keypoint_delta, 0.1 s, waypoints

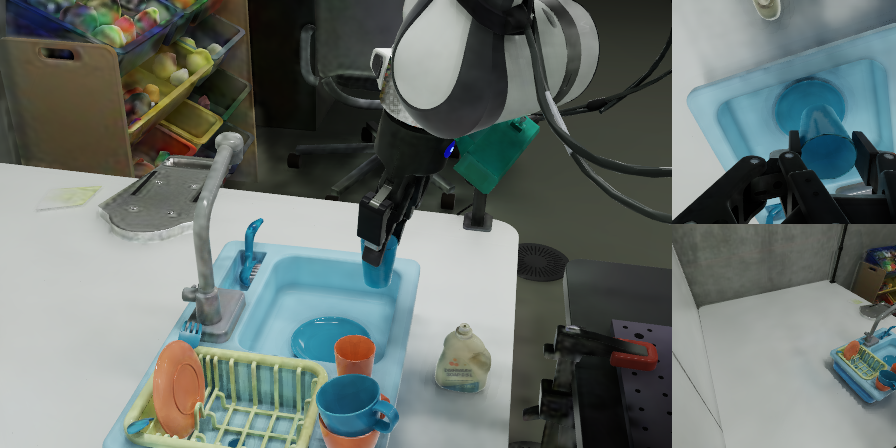R 51 437 686, -20 98 9, -49 -2 -87, 42. Camera 640, 0 51 86, 100 0 0

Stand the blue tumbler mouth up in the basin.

R460547539476499461523502527
